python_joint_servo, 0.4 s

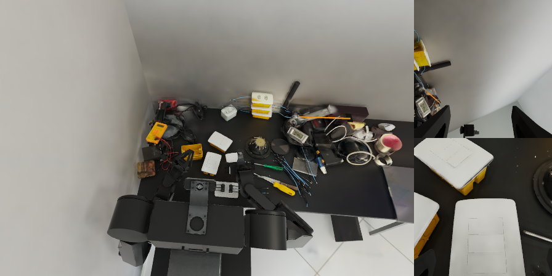R joints -12 31 46 -115 -24 -39 53, 405 -152 86, 73 16 -66, 20 -98 0, 99. L joints -7 -10 -16 105 95 -20 -15, 379 76 213, 75 -52 42, -43 11 90, 56. Camera -173 -35 1221, 53 3 -85, 7 -100 1
right.servo_j([-0.212, 0.548, 0.798, -2.005, -0.421, -0.682, 0.917])
right.gripper.move(0.099)
left.servo_j([-0.123, -0.168, -0.274, 1.830, 1.663, -0.357, -0.261])
left.gripper.move(0.056)

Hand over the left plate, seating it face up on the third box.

right.servo_j([-0.245, 0.734, 0.654, -2.144, -0.585, -0.640, 0.983])
right.gripper.move(0.100)
left.gripper.move(0.057)
